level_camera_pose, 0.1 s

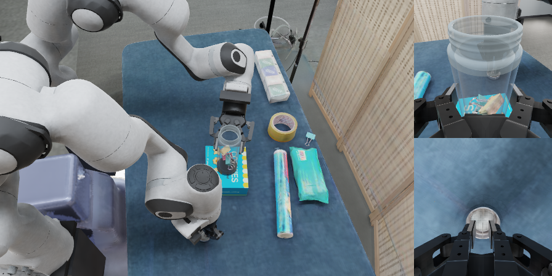R -6 960 344, 1 100 0, -70 0 71, 19. L 67 836 555, -15 41 -90, -99 0 17, 65. Camera 999, 0 82 58, 100 0 0
R499740336501600500430500571019 L517709389485541410401500517065

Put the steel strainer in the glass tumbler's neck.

R498740336500600500431500572000 L517709389485541410401500517025
